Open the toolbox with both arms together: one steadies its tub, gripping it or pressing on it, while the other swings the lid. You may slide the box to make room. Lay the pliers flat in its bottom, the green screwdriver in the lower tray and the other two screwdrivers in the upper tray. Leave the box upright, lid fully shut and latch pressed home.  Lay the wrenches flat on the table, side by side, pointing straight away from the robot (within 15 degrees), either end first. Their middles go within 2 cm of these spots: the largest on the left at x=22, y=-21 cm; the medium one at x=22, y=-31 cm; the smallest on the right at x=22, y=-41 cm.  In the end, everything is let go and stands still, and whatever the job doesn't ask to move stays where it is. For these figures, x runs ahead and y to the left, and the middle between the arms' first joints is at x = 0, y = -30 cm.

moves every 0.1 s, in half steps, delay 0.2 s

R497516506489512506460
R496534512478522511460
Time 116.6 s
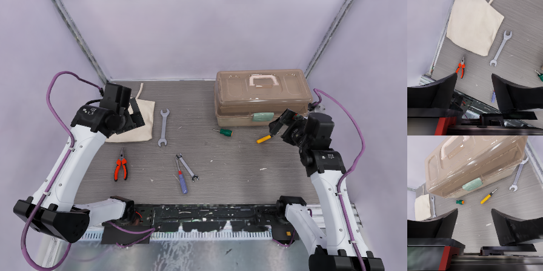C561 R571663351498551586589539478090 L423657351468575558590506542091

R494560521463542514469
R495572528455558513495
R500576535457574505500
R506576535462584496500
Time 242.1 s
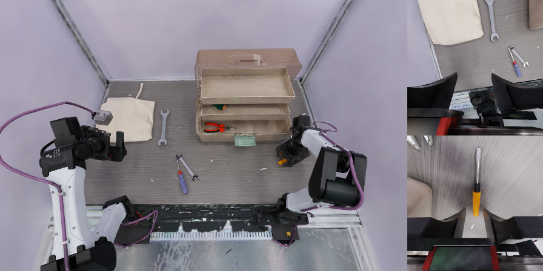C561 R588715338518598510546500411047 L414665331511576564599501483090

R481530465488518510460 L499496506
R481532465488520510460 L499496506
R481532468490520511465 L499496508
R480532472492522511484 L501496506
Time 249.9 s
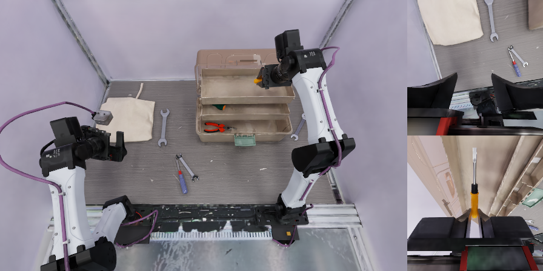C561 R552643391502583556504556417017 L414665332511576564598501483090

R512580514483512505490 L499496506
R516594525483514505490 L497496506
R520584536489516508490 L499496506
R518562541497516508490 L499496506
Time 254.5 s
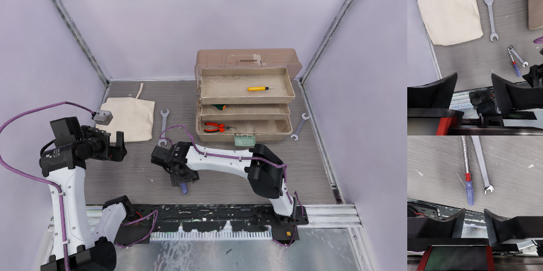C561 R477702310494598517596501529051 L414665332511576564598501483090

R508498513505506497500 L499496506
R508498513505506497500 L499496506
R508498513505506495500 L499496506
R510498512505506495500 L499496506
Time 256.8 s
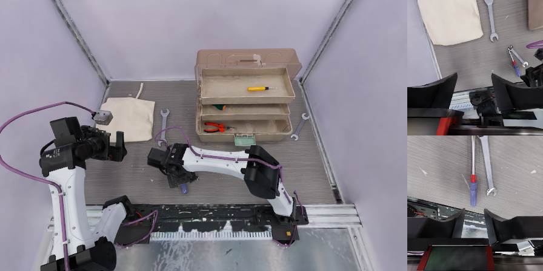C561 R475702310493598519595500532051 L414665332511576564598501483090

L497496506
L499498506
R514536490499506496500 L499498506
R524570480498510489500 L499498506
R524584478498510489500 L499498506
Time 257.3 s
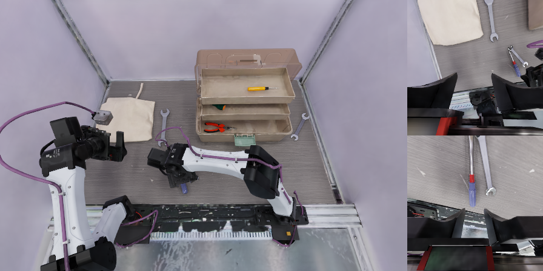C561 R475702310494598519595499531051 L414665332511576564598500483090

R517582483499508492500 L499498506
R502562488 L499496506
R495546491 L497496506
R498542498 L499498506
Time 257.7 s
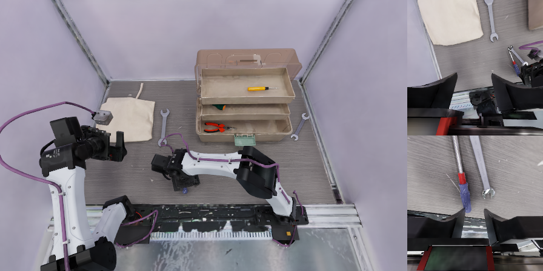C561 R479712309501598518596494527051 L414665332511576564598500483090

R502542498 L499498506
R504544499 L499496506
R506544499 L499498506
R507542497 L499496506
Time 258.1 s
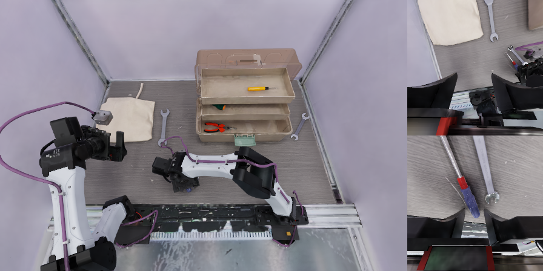C561 R478716309500598519596495526051 L414665332511576564598500483090

R507542497 L499496506
R507542497500500500460 L499498506
R507542497498500500460 L501496506
R514542498499500496460 L501496506
R523542496500500490479 L499498506
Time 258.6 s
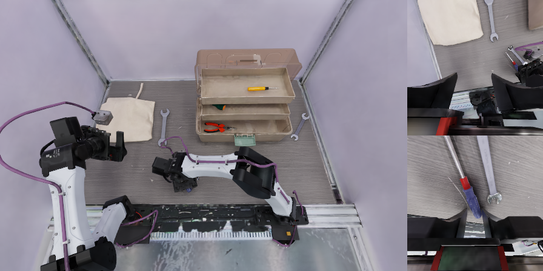C561 R477716309497598518596498526031 L414665332511576564598501483090

R523542496499500492479 L497498506
R523542496500500490479 L497498506
R525542498500500490490 L499498506
R523542496499500492490 L501498506
R523542498499500492490 L501498506
R523542496500500490490 L499498506
R523542496500500490490 L497498506
R523542496500500490490 L497498506
R525542498499502492490 L499498506
R525542498499500492490 L501498506
R525542498499500492490 L499498506
R523542496499500492490 L499498506
R523542496500500490490 L499498506
R523542496499500492490 L499498506
R523542496499500492490 L499498506
R523542496500500490490 L497498506
R523542496500500490490 L499498506
R523542496499500492490 L499498506
R525542498499502492490 L501498506
R525542498500500490490 L499498506
R523542496500500490490 L499498506
R523542496499500492490 L497498506
R523542496499500492490 L499498506
R525542498500500490490 L499496506
R523542496500500490490 L501498506
R523542496499500492490 L499498506
R523542496499500492490 L499498506
R519480495501504494490 L499498506
R513418492500508498490 L499498506
R536386518504526503490 L499498506
R547358546506542511490 L497498506
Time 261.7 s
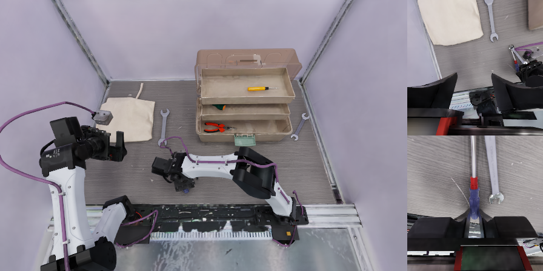C561 R477716308497598518597498526022 L414665332511576564598500483090

R572350569511560522490 L499498506
R587352587512572524490 L499498506
R583346597515578531490 L499498506
R576348593517578535490 L499498506
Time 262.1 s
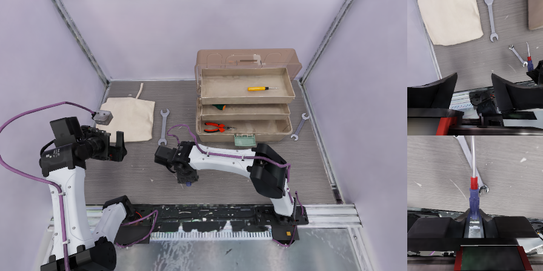C561 R481699314495598521600503508022 L414665332511576564598500483090

R573354589515578535490 L499498506
R569350588516578537490 L499498506
R570348591518578537490 L499498506
R575350587518578537490 L499498506
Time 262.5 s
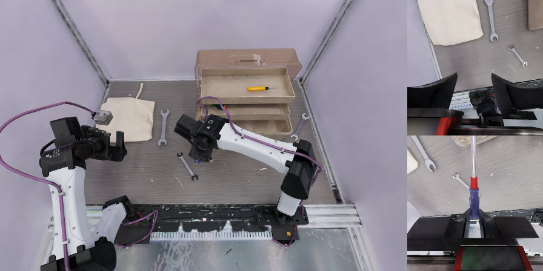C561 R492678330490594531593520470022 L414665332511576564598500483090

R577360590516578537490 L499498506
R576370593517578535490 L499498506
R573388613518576537490 L499498506
R567404633522576540490 L499498506
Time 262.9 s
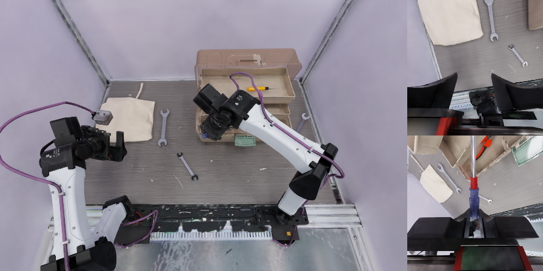C561 R501657346488589544570539440022 L414665332511576564598500483090

R559444649520570538490 L499498506
R549476658519564535490 L499498506
R532496661521554534490 L499498506
R524496662527548533490 L499498506
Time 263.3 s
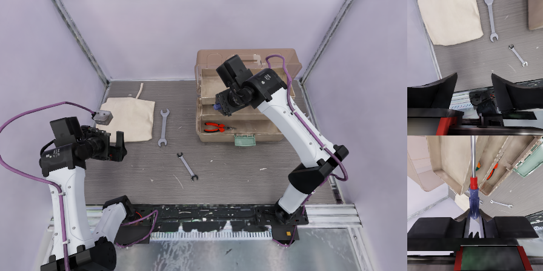C561 R513644365492583556535554424022 L414665332511576564598500483090

R512484638530536529490 L499498506
R504476614528528527490 L499498506
R496468574525516520490 L499498506
R492462547522510516490 L499498506
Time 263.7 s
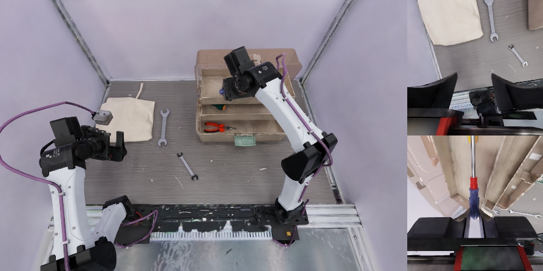C561 R519649386498580560511560421022 L414665332511576564598500483090

R493462529518504511490 L499498506
R496466524515504509490 L497498506
R497468520513502506490 L497498506
R497470520513502506490 L499498506
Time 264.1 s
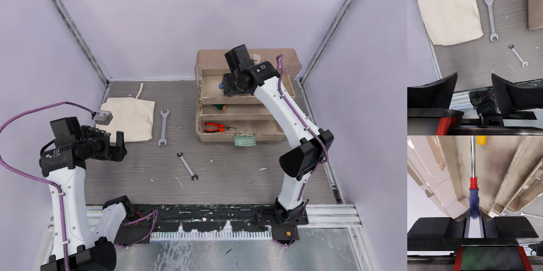C561 R518648391497577564505564423022 L414665332511576564598500483090

R499476518511502506490 L499498506
R499480516511502506490 L499498506
R499480516511502506490 L499498506
R499480516511502506490 L499498506
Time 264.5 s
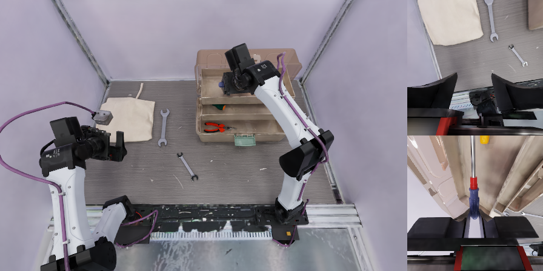C561 R518647391497576565504565424022 L414665332511576564598500483090

R499480516509502506490 L499498506
R500482514510502504490 L499498506
R500484512510502504490 L501498506
R500484512508502503490 L499498506
R500484512508502503490 L499498506
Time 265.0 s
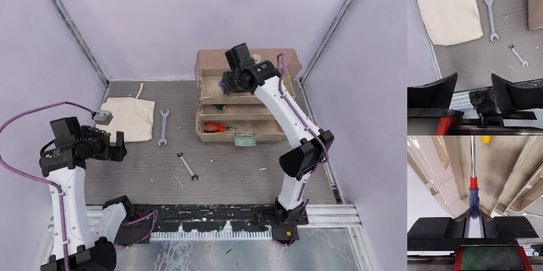C561 R518647392496575565504566425022 L414665332511576564598500483090

R500486510508502503490 L499498506
R500486510508502503490 L499498506
R500486510508502503490 L499498506
R500486510508502503490 L497498506
R500486510508500503490 L499498506
R501488508506500503490 L499498506
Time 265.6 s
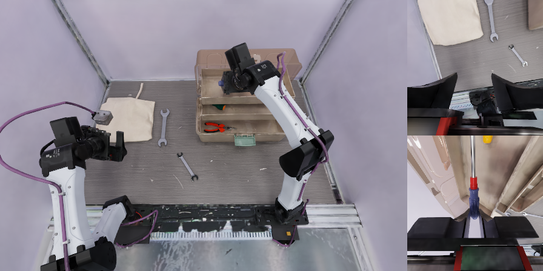C561 R518646392496575566503566425022 L414665332511576564598500483090

R503492505 L499498506
R504494501 L499498506
R502496500 L499498506
R502496500 L499498506
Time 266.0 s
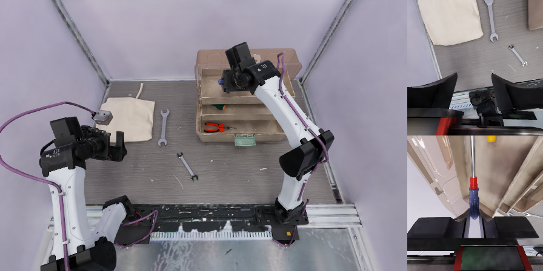C561 R518645394496573568502568427022 L414665332511576564598500483090

R502496500 L499498506
R499530506498496500490 L499498506
R498564514492492499490 L499498506
R498576522492492499490 L499498506
R495566528496492501490 L499498506
R489546531502492502490 L499498506
R485542528502490502490 L499498506
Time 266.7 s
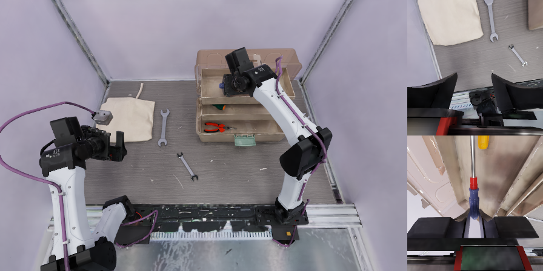C561 R519653395497576565503565424022 L414665332511576564598500483090

R484540524500490502490 L497498506
R487538520500492502490 L499498506
R489540518498492502490 L499498506
R491542517498492502490 L499498506
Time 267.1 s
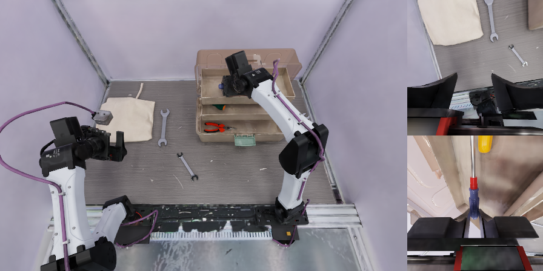C561 R519658400497575566503567425022 L414665332511576564598500483090

R490534513498492502490 L499498506
R491526507496492501490 L497498506
R489518502496492501514 L499498506
R490516500496492501510 L499498506
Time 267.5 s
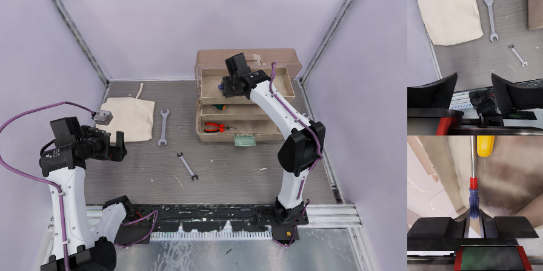C561 R519661402497574567503567426022 L414665332511576564598500483090

R490516498496492501509 L499498506
R490514498496492501500 L499498506
R490516496496492501500 L499498506
R490516496496492501500 L499498506
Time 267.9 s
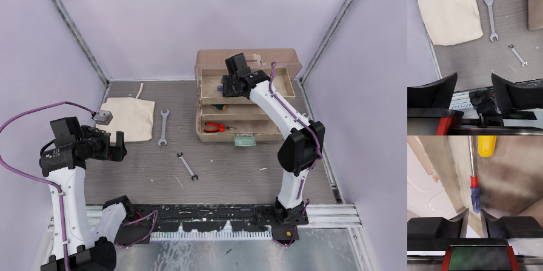C561 R519662403496574567503567426032 L414665332511576564598500483090

R490516496496492501500 L499498506
R493518495494492499500 L497498506
R488472472498494502500 L499498506
R486424451502496502500 L499498506
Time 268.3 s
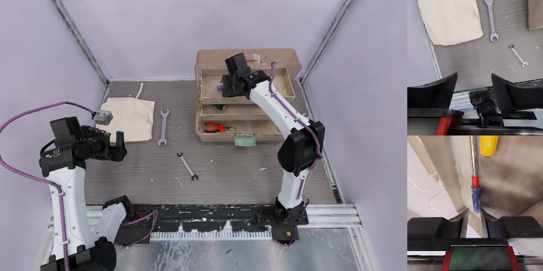C561 R518661403496574568502568426032 L414665332511576564598500483090

R489400433 L499498506
R494374424 L499498506
R504370424510500504500 L499498506
R520376430510502504500 L499498506
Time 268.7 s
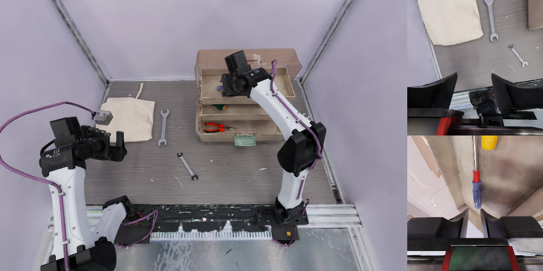C561 R517656400495574567503567426032 L414665332511576564598500483090

R549378461519504505500 L499498506
R571372489527506508500 L499498506
R602404511516508501535 L499498506
R624432524503508492535 L499498506
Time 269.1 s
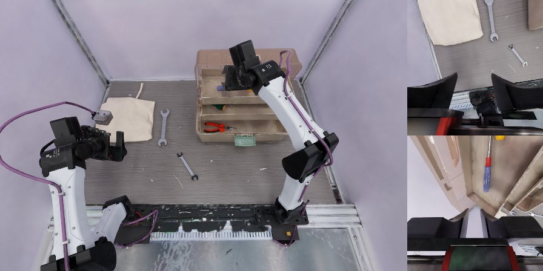C561 R519639394492569572501572431032 L414665332511576564598500483090

R608456520494504489525 L497498506
R577496511482498487500 L499498506
R531534495476492488500 L499498506
R505542485477490492500 L499498506
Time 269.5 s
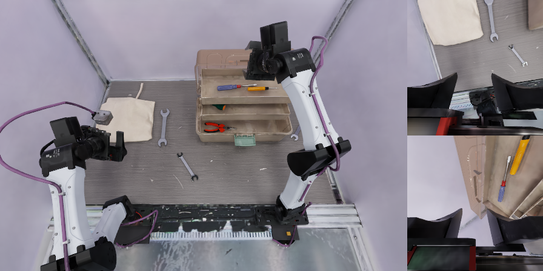C561 R539624400500562579494579439066 L414665332511576564598500483090

R492532476483490495500 L497498506
R491512480490492498500 L497498506
R490508484492492499500 L499498506
R490504486494492499500 L501498506
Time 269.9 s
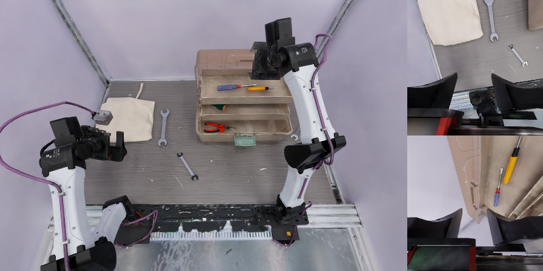C561 R542628401502567574497574433066 L414665332511576564598500483090

R488504488496492499500 L501498506
R488504488496492499500 L499498506
R489504490496494501500 L497498506
R489504490496494501500 L497498506
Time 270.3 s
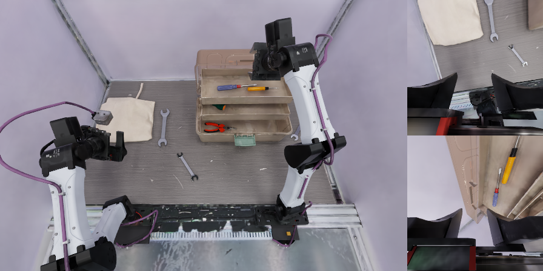C561 R542628400502568573498573432066 L414665332511576564598500483090

R489504490496494501500 L499498506
R487504490496494501500 L501498506
R487504490496494499500 L499498506
R491504490496494499500 L499498506
R493504491496496499500 L499498506
R495504491 L499498506
R493502493 L499498506
R495502493 L497498506
R493502493 L499498506
R495502493 L499498506
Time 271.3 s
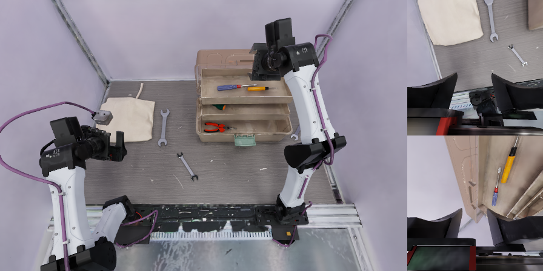C561 R542628400502569573498573431066 L414665332511576564598500483090

R493502493 L499498506
R495502495 L499498506
R493502493 L499498506
R495502495 L501498506
R493502495 L499498506
R489522516498494500500 L499498506
R486544538498490500500 L497498506
R483554554498488500500 L499498506
R479560564500488500500 L499498506
R486552561502490500500 L499498506
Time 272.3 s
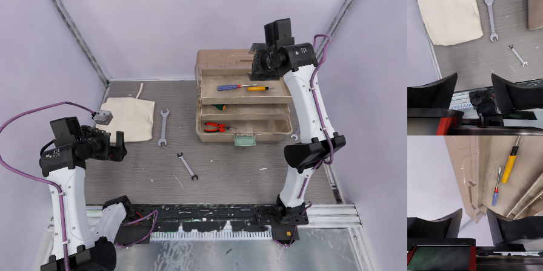C561 R541630401500569573500573431066 L414665332511576564598500483090

R490540551502492500500 L499498506
R494520513500494502470 L499498506
R495510481495496503470 L499498506
R492508450489496502479 L499498506
